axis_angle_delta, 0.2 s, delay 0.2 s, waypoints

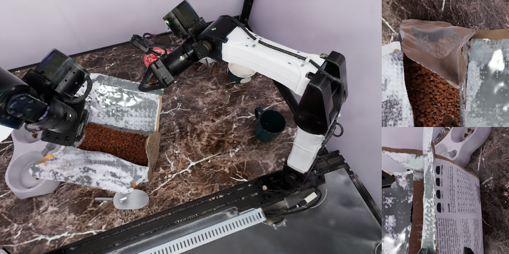R 321 -47 260, -4 85 -52, 65 -38 -66, 31. L 251 126 265, 27 -7 -96, 83 -49 26, 16. Camera -72 -34 790, 41 -15 -90, -32 -95 1

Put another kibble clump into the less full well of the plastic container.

right position: 0.0 0.0 0.0; rotation: -0.18 -0.12 0.98 0.8; gripper: 3.1
left position: 1.7 6.9 0.8; rotation: -0.56 -0.06 -0.83 4.0; gripper: 1.4
